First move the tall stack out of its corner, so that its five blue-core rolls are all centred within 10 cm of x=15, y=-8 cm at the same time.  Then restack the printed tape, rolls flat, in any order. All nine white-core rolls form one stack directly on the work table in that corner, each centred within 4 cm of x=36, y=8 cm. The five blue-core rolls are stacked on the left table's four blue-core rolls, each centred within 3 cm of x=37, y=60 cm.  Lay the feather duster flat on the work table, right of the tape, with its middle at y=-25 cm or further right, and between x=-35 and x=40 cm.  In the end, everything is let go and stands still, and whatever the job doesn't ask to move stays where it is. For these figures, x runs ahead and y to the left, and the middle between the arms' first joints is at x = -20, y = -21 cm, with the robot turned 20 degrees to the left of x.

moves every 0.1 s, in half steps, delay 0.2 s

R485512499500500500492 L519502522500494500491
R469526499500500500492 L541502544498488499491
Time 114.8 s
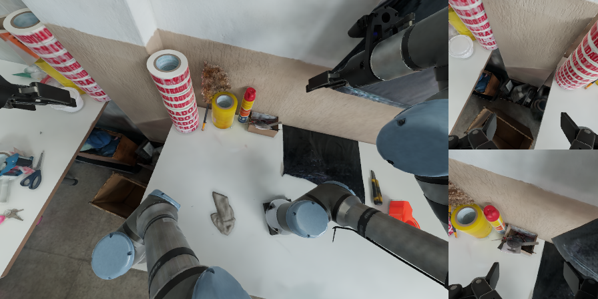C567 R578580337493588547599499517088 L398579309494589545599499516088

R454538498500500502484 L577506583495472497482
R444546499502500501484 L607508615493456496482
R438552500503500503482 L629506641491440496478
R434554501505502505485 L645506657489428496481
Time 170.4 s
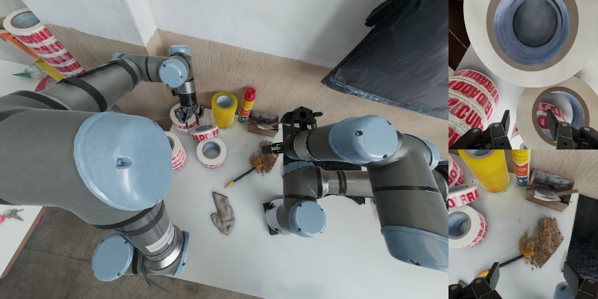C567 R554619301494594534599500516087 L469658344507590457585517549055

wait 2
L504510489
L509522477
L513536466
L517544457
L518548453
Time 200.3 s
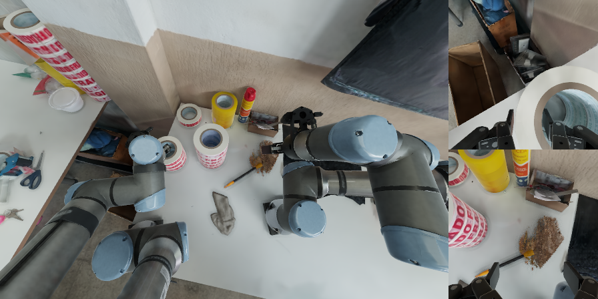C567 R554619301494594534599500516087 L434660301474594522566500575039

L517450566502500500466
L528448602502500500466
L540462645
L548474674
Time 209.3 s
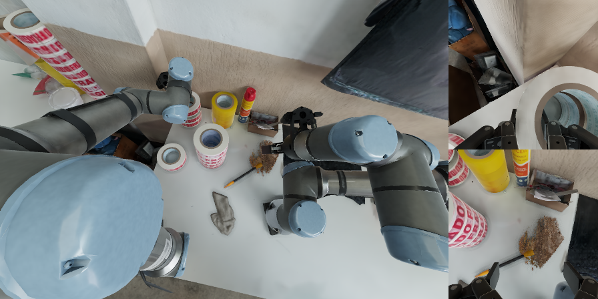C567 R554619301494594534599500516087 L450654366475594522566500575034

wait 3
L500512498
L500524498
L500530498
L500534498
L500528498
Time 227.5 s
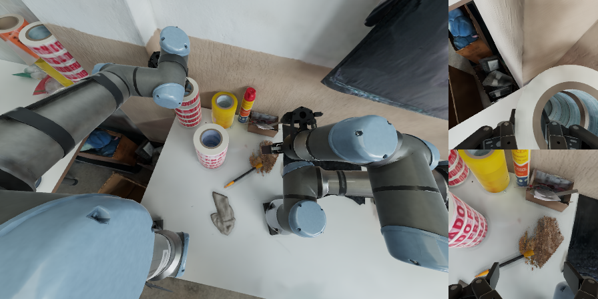C567 R554619301494594534599500516087 L450634367475594523566499575036

L500530498
L500524498
L500516498498500500519
L500512498498500500519
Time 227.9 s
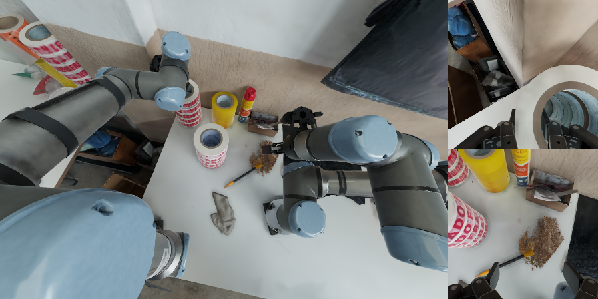C567 R554619301494594534599500516087 L450638367475594523566499575036

L500508498498500500519
L500506500498500500519
L500476498500500500518
L500446498
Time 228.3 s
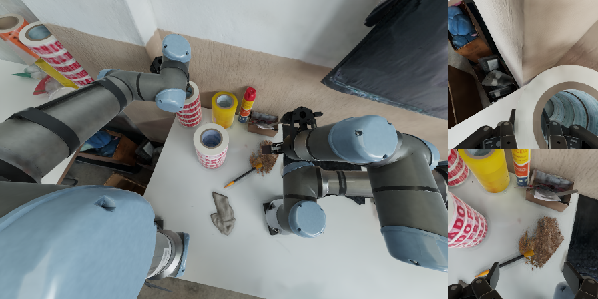C567 R554619301494594534599500516087 L450639367475594523566500575044

L494420483
L486402466
L451400431
L419404400
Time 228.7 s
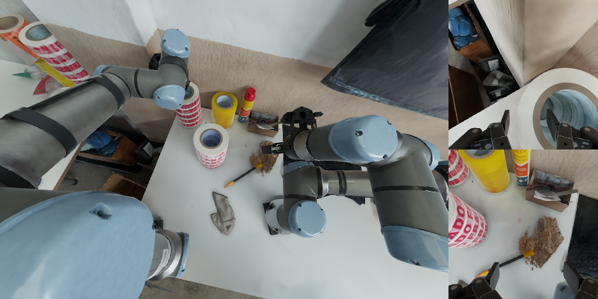C567 R554619301494594534599500516087 L450634366475594522566500575055

L382414396
L354424402
L327432435
L306434467
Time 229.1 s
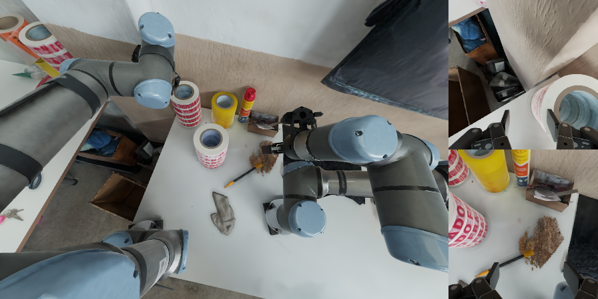C567 R554619301494594534599500516087 L441623357475594523566500575055

L292436497
L284436515
L279434529
L276434535
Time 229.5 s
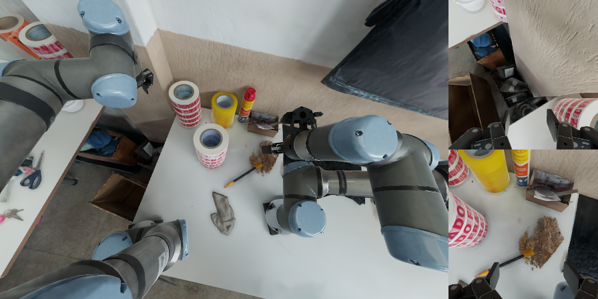C567 R554619301494594534599500516087 L419615352475594522566500575055

L275438538
L273438540
L273438540
L271438541
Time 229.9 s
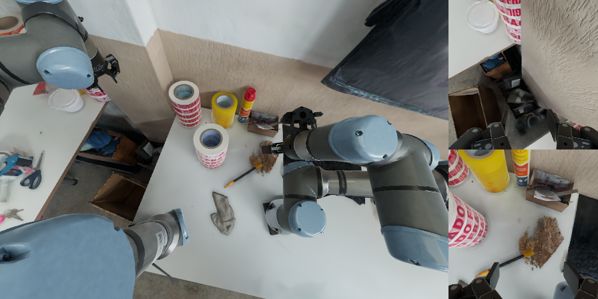C567 R554619301494594534599500516087 L392607356475594522566500575055

L272438543
L274438542
L275438550
L279438555
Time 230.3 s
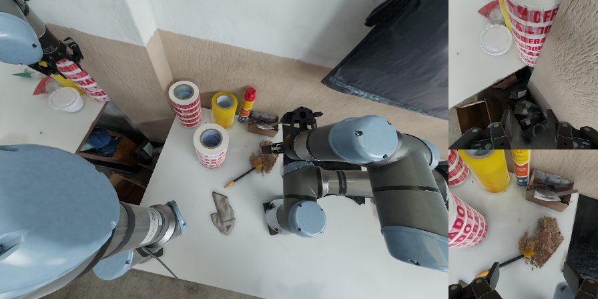C567 R554619301494594534599500516087 L365600361475594522566500575055

L289440580
L299442600
L330454626
L360468641
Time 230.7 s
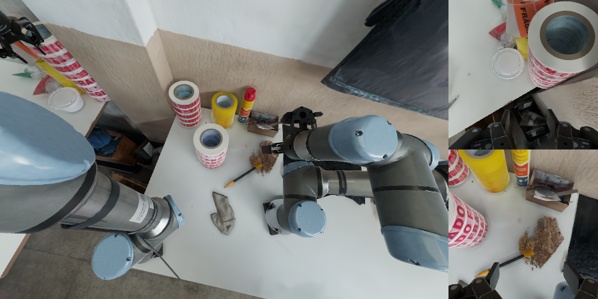C567 R554619301494594534599500516087 L339592368475594522566500575055

L404488635
L439502625
L469508589
L484508557
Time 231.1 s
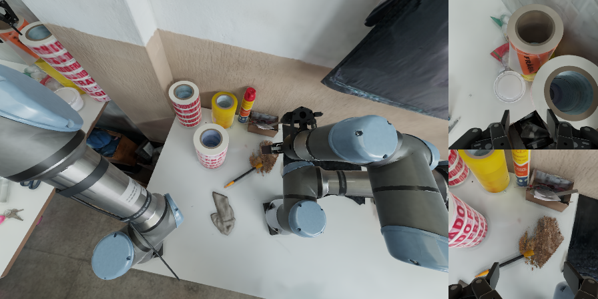C567 R554619301494594534599500516087 L321587384475594523566500575055

L493506530
L497504515
L499502506
hold
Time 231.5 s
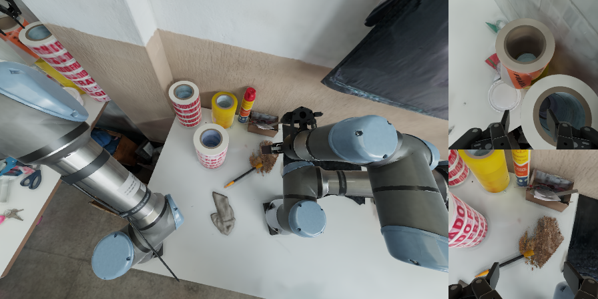C567 R554619301494594534599500516087 L318588393475594523566500575055

hold
hold
hold
hold
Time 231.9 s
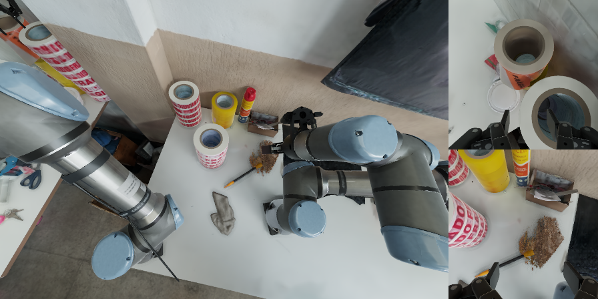C567 R554619301494594534599500516087 L318588393475594523566500575055

L504532499
L506566501
L506582501
L506584501
L504564499
L504544499
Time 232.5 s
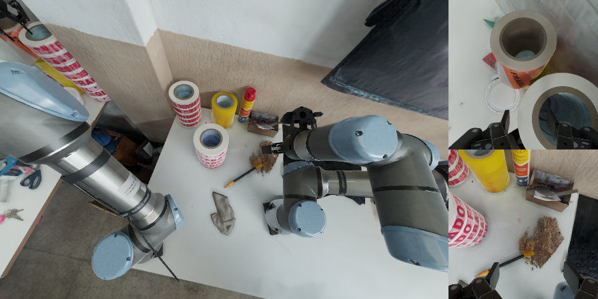C567 R554619301494594534599500516087 L318595394475594522566500575055

L502520500500500502460
L502504500500500502460
L502494500500500502460
L502490500
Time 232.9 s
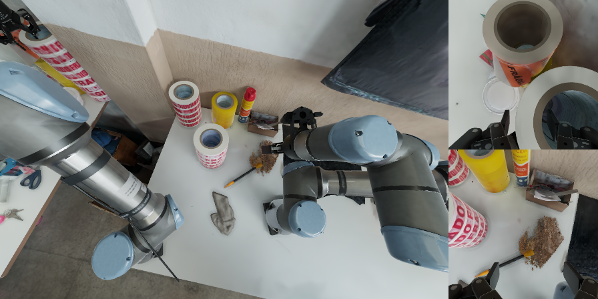C567 R554619301494594534599500516087 L319602394475594522566500575055

L497474486500500500460
L494460475500500500464
L486454450500500500464
L480450431500500502464
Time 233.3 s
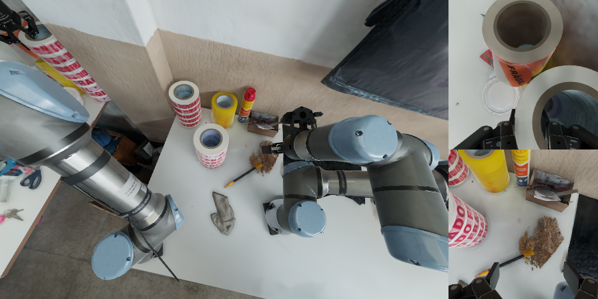C567 R554619301494594534599500516087 L319601393475594522566500575036

L480458406
L482466385
L505474361
L527480344
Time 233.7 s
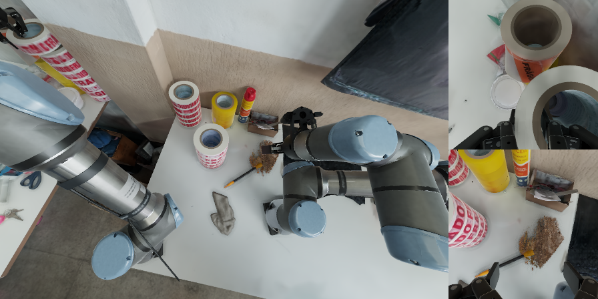C567 R554619301494594534599500516087 L317597386475594522566500575036

L569492346
L604502357
L645514382
L675524406
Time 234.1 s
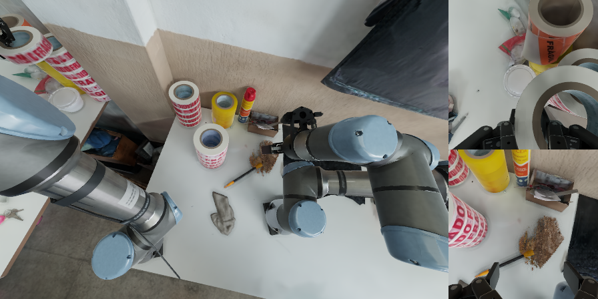C567 R554619301494594534599500516087 L320594369474594521566501575036

L698532425
L710538439
L717542446
L718542450
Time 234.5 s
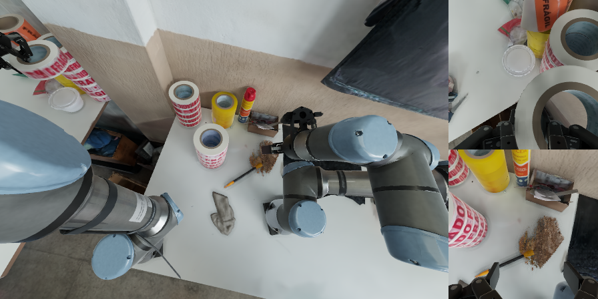C567 R554619301494594534599500516087 L339597356474594522566501575036

L721544453
L721544453
L722544455
L720544455
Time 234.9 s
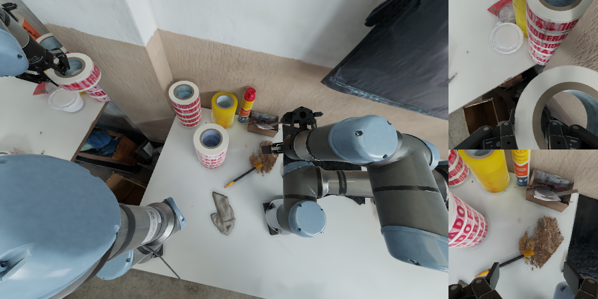C567 R554619301494594534599500516087 L365602351474594522566501575036

L720542455
L720542455
L720542457
L720544459
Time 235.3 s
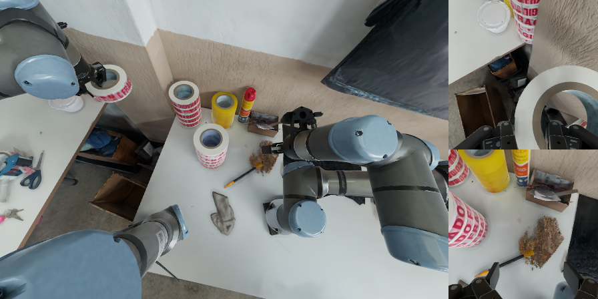C567 R554619301494594534599500516087 L392608346474594521566501575036

L721544478
L720544494
L705544533
L690546565
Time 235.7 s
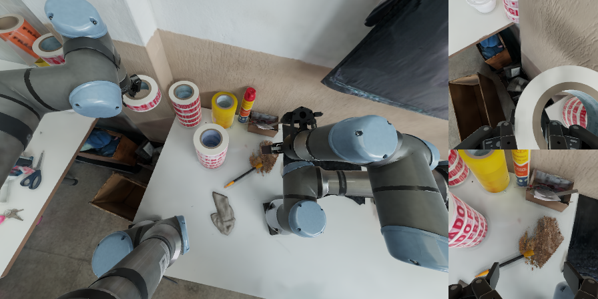C567 R554619301494594534599500516087 L419613341474594522566501575036

L650544609
L617542643
L580536642
L551530632
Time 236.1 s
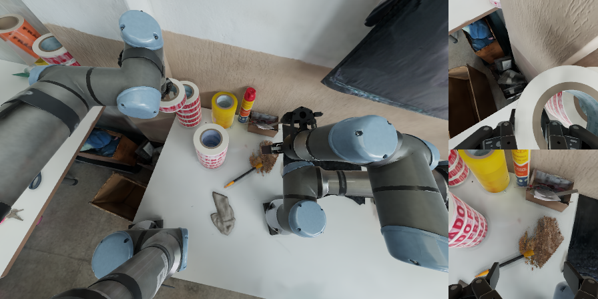C567 R554619301494594534599500516087 L441619348474594521566501575036

L530522594
L516512560
L508506533
L504502518
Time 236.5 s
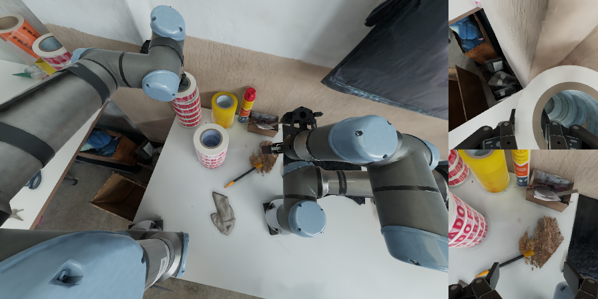C567 R554619301494594534599500516087 L449623363474594522566501575036

L502500510
L501498506
L501498504
hold
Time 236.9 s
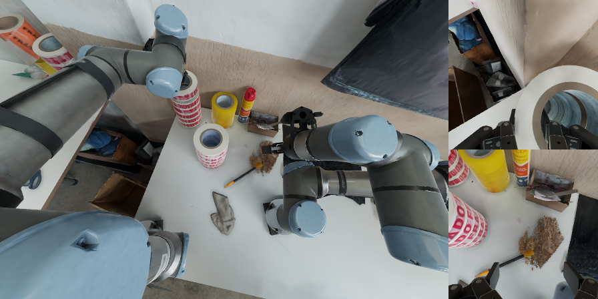C567 R554619301494594534599500516087 L450624366474594522566501575036

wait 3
L500512498
L500524498
L500530498
L500534498
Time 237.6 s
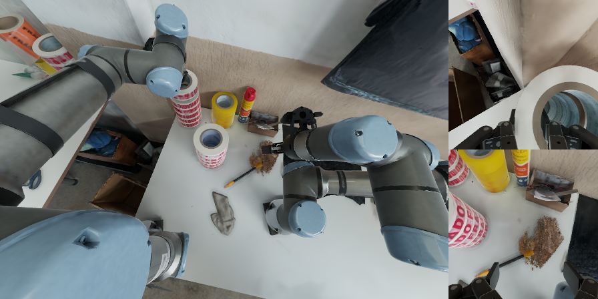C567 R554619301494594534599500516087 L450624367474594522566500575036

L500528498
L500524498
L500516498500500500519
L500512498500500500519
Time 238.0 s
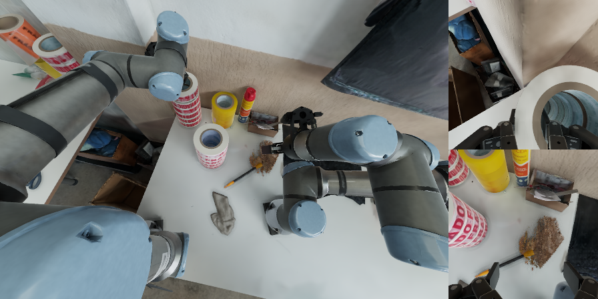C567 R554619301494594534599500516087 L450627367474594522566500575036

L500508498500500500519
L500506498500500500519
L500476498500500500518
L500448498
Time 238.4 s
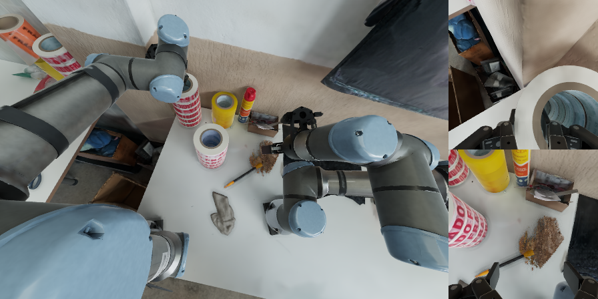C567 R554619301494594534599500516087 L450628367474594523566500575045

L494426483
L489410470
L456416434
L424424403
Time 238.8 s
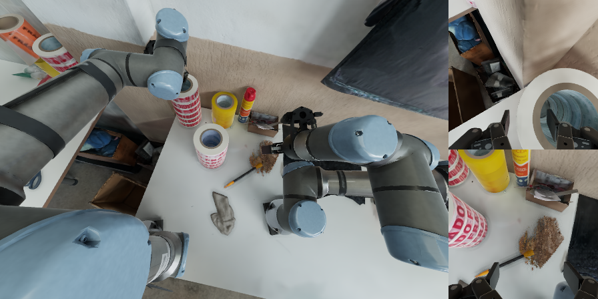C567 R554619301494594534599500516087 L450624366474594523566500575055

L387440395
L359454397
L330464431
L307468463
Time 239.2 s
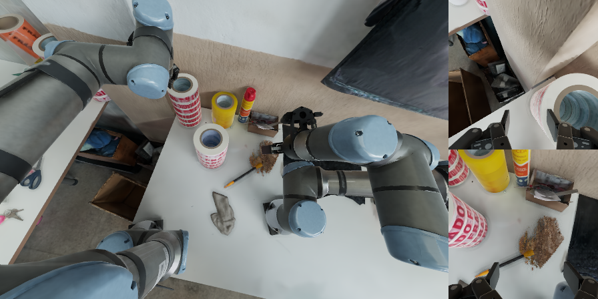C567 R554619301494594534599500516087 L442614357474594523566500575055

L291472493
L279472514
L276472527
L272470536
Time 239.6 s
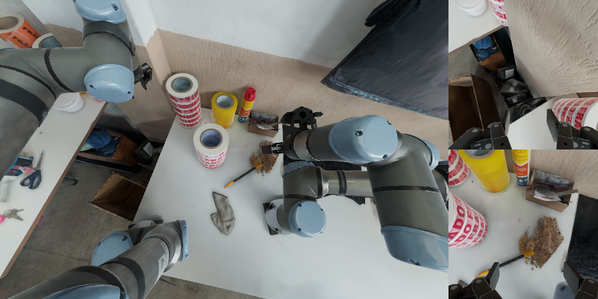C567 R554619301494594534599500516087 L420610351474594522566500575055

L271472541
L269472541
L269472541
L269472541
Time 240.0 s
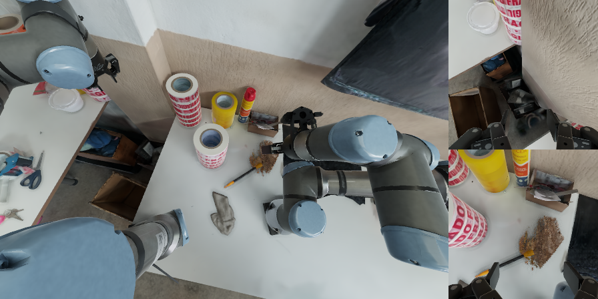C567 R554619301494594534599500516087 L393607355474594523566500575055

L270474543
L270474543
L274474550
L275474558
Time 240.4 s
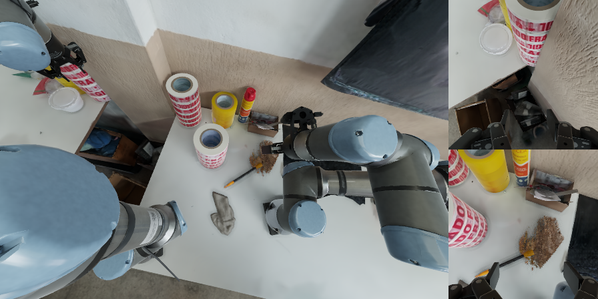C567 R554619301494594534599500516087 L365603361474594523566500575055

L287474582
L298476602
L334482627
L367490644
